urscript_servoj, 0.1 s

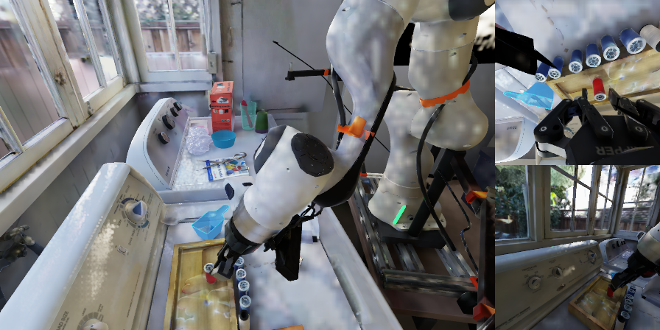R joints 29 16 10 -126 -56 152 92, 494 360 91, 45 -7 -89, 10 99 -2, 43. Camera 385 679 558, 12 -83 -54, -99 -15 0
servoj([0.5140, 0.2793, 0.1692, -2.2015, -0.9701, 2.6476, 1.5976])
rq_move(129)

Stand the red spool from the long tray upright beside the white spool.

servoj([0.5241, 0.3437, 0.1447, -2.1519, -1.0316, 2.6751, 1.6554])
